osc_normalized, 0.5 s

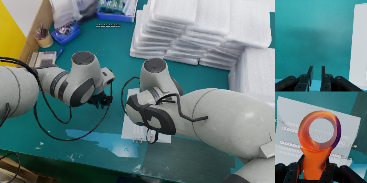R 444 -36 116, -1 0 -100, -96 -27 0, 43. L 433 186 114, -1 0 -100, 5 -100 0, 20. Camera 73 -45 954, 48 7 -87, 15 -99 0

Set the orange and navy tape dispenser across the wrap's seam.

[0.023, 0.100, -0.001, 0.001, 0.004, 0.016, 0.94, -0.008, 0.061, 0.002, 0.000, 0.000, 0.000, 0.54]
